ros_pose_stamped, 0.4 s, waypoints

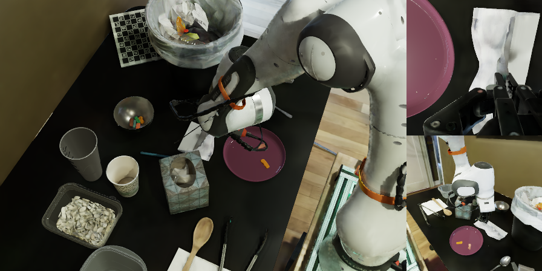R 474 -215 73, 22 0 -98, 97 13 21, 8. Camera 186 428 1164, 23 -47 -85, -90 -44 0
pose: {position: {x: 0.4738, y: -0.2149, z: 0.0733}, orientation: {x: 0.655, y: 0.748, z: 0.070, w: 0.083}}
gripper: {position: 0.0083}

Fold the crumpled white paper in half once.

pose: {position: {x: 0.4622, y: -0.2104, z: 0.0692}, orientation: {x: 0.651, y: 0.751, z: 0.073, w: 0.087}}
gripper: {position: 0.0000}
